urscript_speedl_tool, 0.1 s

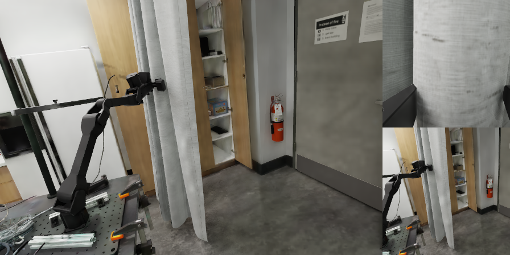R -219 61 1166, 38 -27 88, 92 13 -36, 55. Camera 470, -5 31 95, 99 16 0

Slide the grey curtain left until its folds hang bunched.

speedl(in_tool([0.009, 0.002, -0.001, 0.00, 0.00, 0.00]), a=5)
rq_move(109)
